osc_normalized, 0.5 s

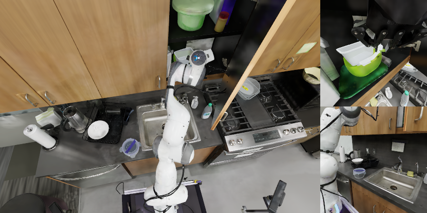R 703 -326 815, 64 -29 -71, -55 -82 -16, 35. Camera -89 51 1576, 54 -9 -84, -17 -99 0

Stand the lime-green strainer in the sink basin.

[0.000, 0.000, 0.000, 0.002, -0.003, -0.003, 0.21]
